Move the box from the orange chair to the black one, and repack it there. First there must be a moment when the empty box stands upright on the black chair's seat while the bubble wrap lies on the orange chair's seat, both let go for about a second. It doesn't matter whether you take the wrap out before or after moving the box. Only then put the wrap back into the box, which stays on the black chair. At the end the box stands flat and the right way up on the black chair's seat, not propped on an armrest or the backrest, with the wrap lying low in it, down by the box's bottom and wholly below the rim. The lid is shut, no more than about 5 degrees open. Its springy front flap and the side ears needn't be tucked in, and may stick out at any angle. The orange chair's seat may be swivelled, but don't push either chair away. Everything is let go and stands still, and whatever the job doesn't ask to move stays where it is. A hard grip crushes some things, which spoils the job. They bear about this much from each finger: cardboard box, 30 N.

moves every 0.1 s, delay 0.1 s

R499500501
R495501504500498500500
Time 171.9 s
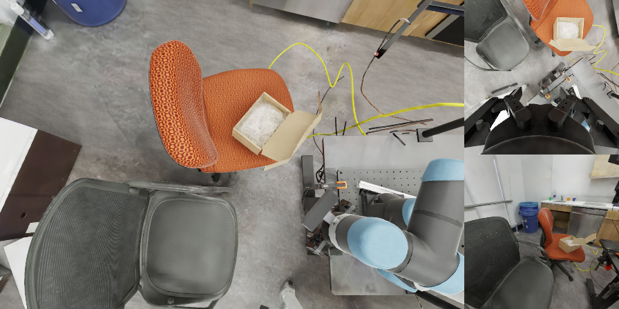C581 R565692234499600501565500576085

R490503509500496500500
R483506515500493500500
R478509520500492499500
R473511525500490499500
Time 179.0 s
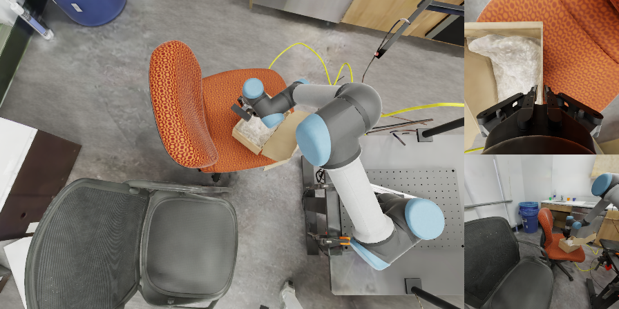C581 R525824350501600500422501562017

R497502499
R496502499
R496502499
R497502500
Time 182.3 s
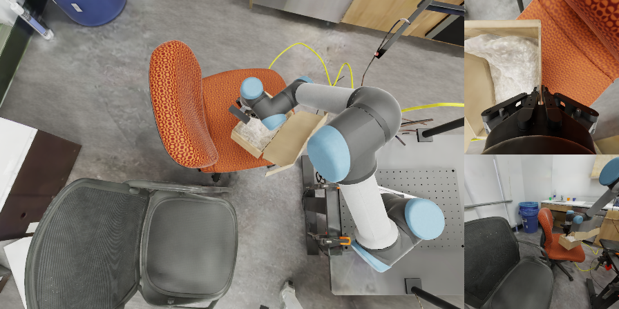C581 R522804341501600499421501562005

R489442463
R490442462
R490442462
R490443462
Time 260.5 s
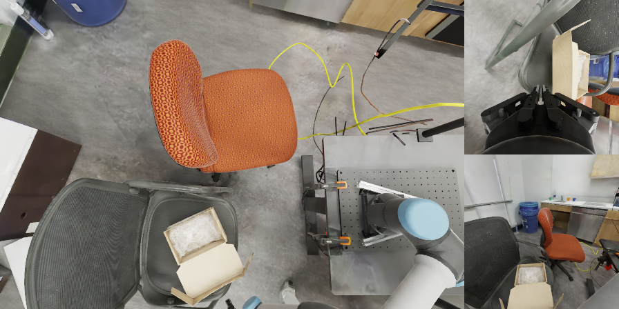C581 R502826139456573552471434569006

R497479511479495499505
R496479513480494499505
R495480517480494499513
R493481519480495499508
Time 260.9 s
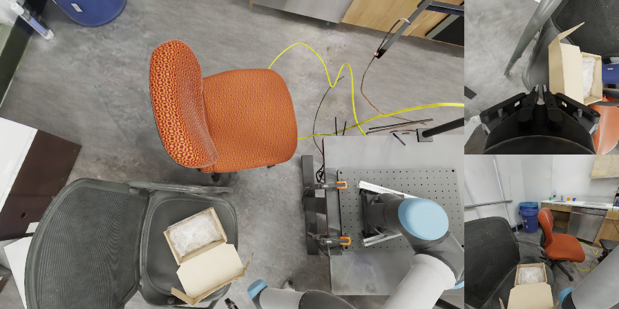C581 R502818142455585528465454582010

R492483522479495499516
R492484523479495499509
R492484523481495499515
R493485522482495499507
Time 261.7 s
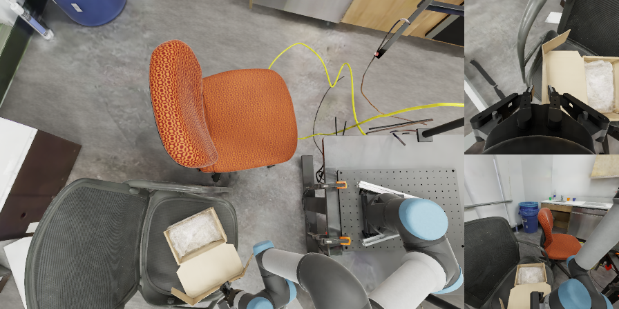C581 R498808153456589489455489589032

R501501502
R501502502
R500501502
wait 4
R500507501
R499513502
R499518503500501501500
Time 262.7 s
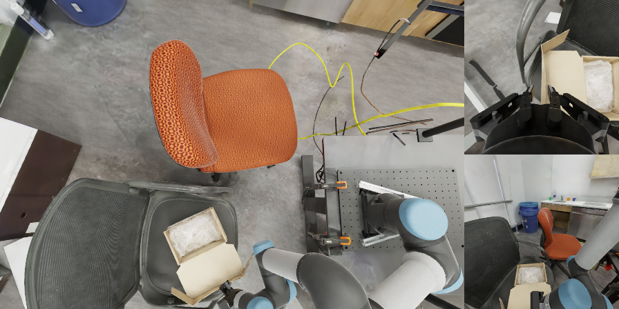C581 R498809153456589489455489589032

R499515503
R498514501
R496513500
R495514500
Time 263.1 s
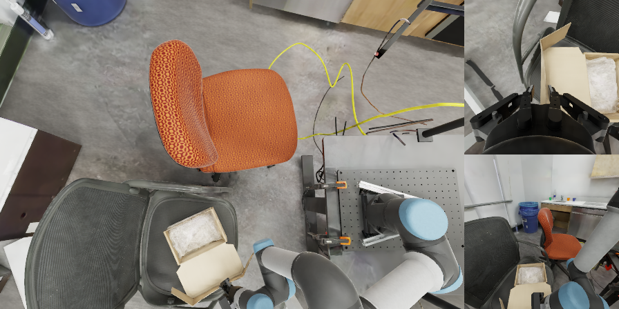C581 R497814154455589489456488589032

R496513500
R496512500
R496511500
R496510500
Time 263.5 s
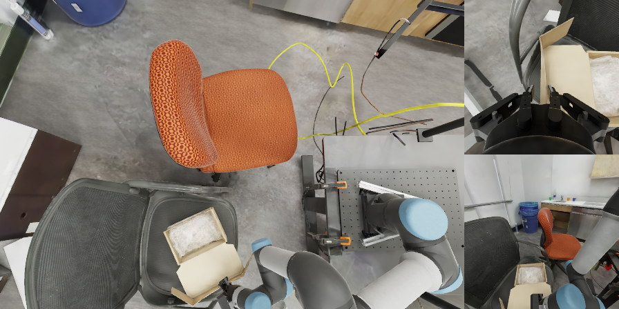C581 R496818154455589489456488589032

R497509499
R498509499500501500500
R498508500
R498507499
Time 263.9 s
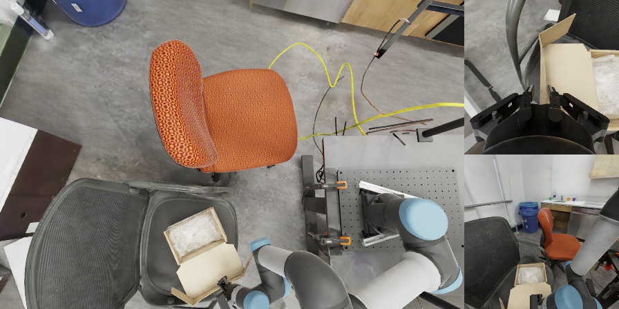C581 R495821154455589490457488589032

R498506498
R498506498
R498506498
R498505498
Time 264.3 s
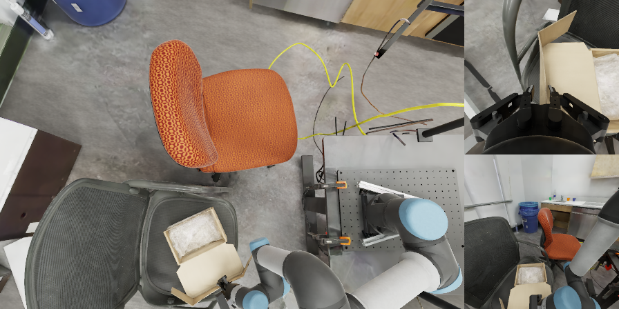C581 R494823154455589490457488590032

R498505499
R499505499
R499505499
R499504499
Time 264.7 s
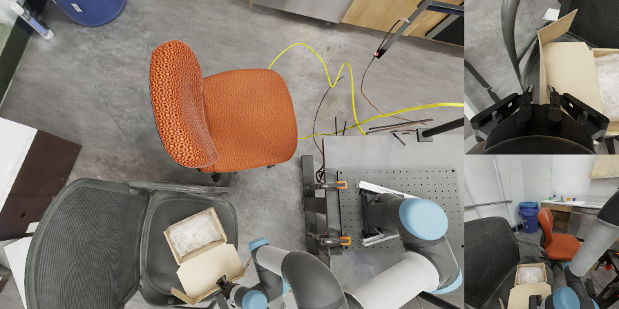C581 R493824154455589490457488590032

R499504499
R499505499
R498505499
R499504499
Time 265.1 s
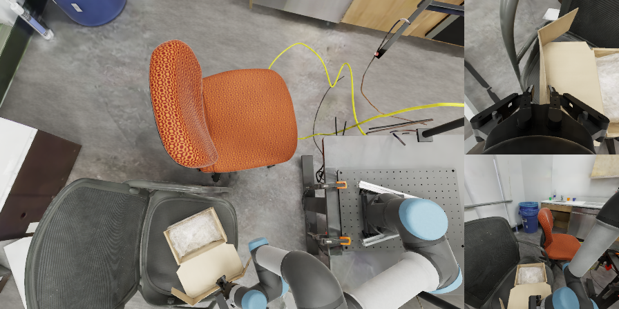C581 R493825154455589490457488590032

R499504499
R499504499
R499505499
R499504499
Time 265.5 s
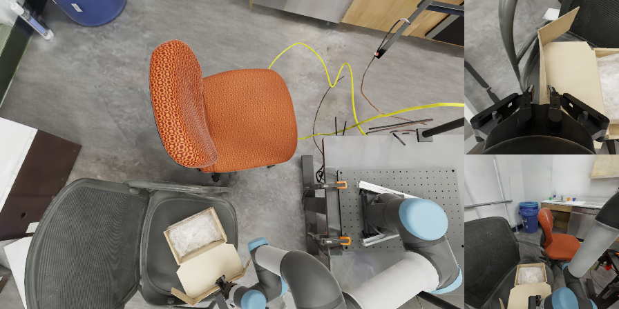C581 R493825154455589490457488590032

R499504499
R499503499
R500503499500500500473
R501502499500500500473
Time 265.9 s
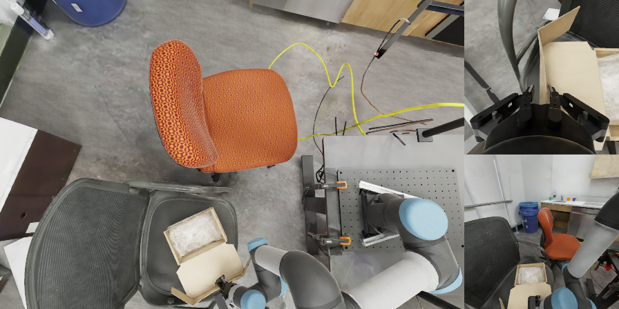C581 R492826154455589490457488590032

R500502499500500500474
R500501499500500500489
hold
hold
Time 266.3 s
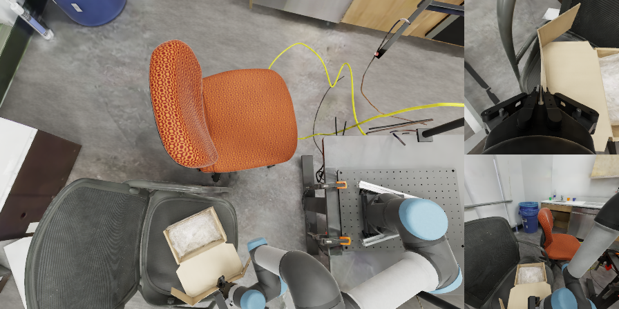C581 R492826154455589490457488590006

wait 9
R500500501497500499494
R500500501495499498514
R500500501494499497500
R499499501494500497500
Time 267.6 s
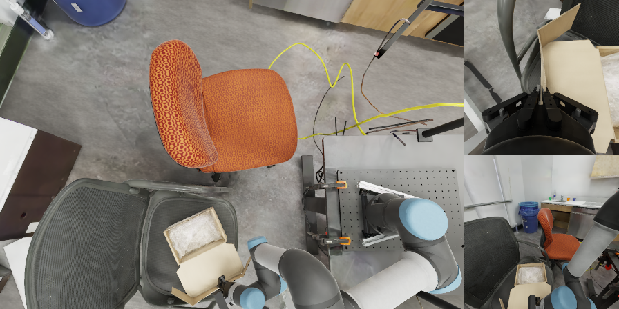C581 R493827153456589486456492590007

R498498502494500498495
R497497503494500498486
R497496503494500498486
R497497503494500497500
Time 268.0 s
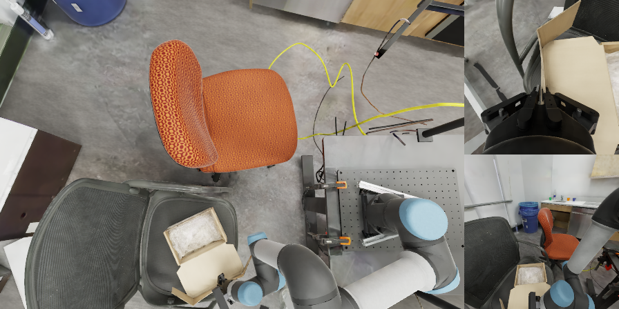C581 R493827154459589480456500590006

R497496503493500497500
R497496503494500497500
R496495502494500498500
R496495502494500498495
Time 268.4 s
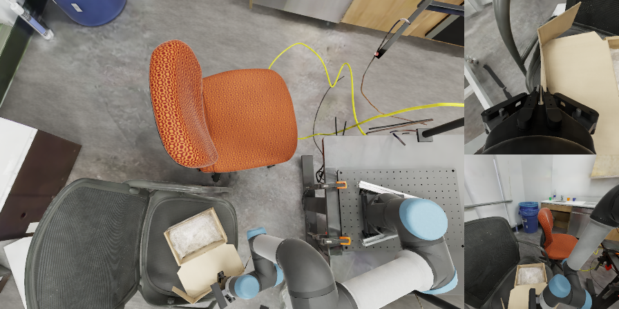C581 R493828154463589473456509589005

R496495502493500498514
R497496503493500497500
R497496503494500497500
R497497503494500497494
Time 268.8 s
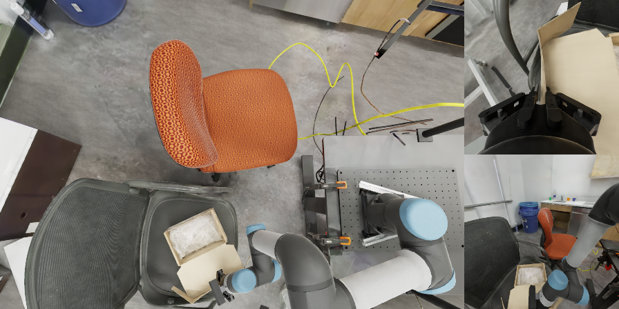C581 R493827154467588466456517588015

R496497503494500498486
R496496503494500498487
R497498503494500498500
R497498503494500497500
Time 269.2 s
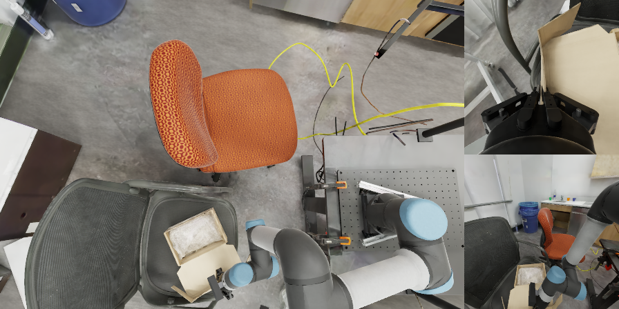C581 R492827154470586459456525586005

R497497503494500497500
R497495503494500497500
R497492503493500497494
R496489503492500497514
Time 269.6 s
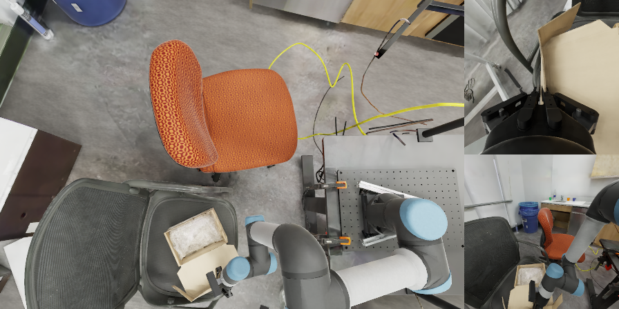C581 R492827155473584453457533584005

R496485503491500497500
R496483503491500497500
R496481504491500496495
R496480505490500496486
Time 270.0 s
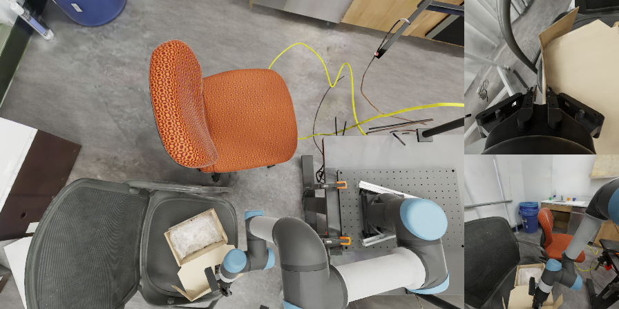C581 R492823155478580444459544580019

R496479506490500496486
R496479506490500496500
R500500500500500500500
R500500500500500500500
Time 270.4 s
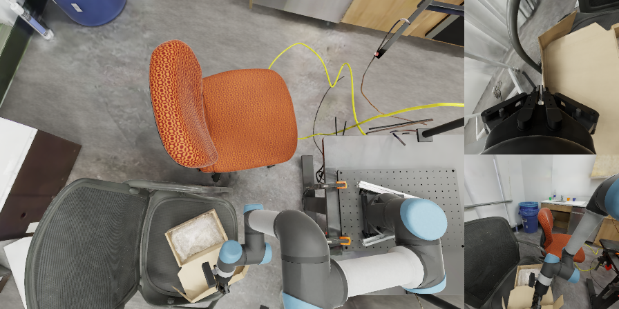C581 R492818156482574436462555574006

R500502500
R498494503
R499498501
R499498501
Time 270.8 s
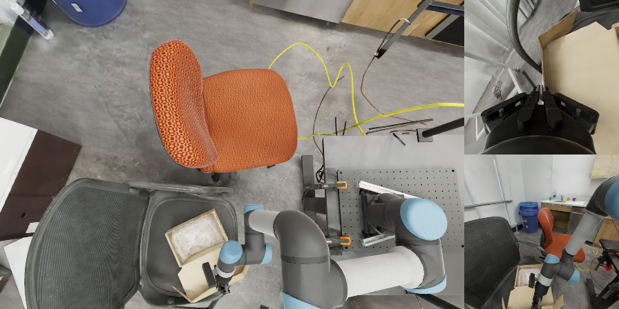C581 R492818156482575436461554574006

R499498502
R499498501500500500514
R499498501500500500506
R499498501500500500506
R498498501500500500494
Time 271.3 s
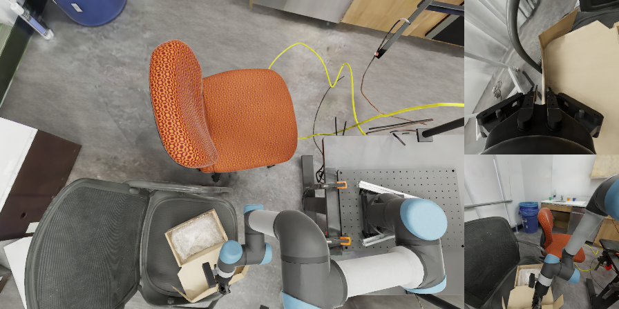C581 R492819156482575436461554574015

R499498501
R499498501
R499498501
R498498501
